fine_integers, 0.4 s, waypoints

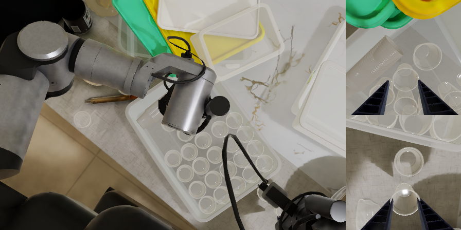R 258 -275 58, 2 14 -99, 98 -18 -1, 40. L 348 63 59, 12 7 -99, 50 -87 0, 47. Camera 194 7 965, 14 8 -99, 51 -86 0
25794,-27495,5807,-23346,-19520,-1547,3990,34755,6297,5863,-29954,-8021,-2075,4741

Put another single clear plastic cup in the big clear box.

27657,-22615,12037,-23342,-19559,-1648,3790,30427,11808,9744,-30027,-7831,-2161,5544
